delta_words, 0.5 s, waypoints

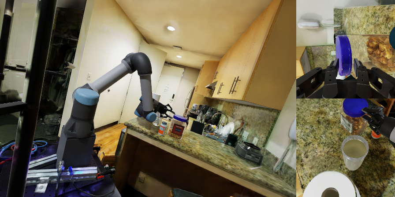R 269 200 1008, 96 26 -7, -26 97 3, 31. Camera 368, 4 12 99, 96 -28 0

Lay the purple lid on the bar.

R right 2 tipnear 1 close 31
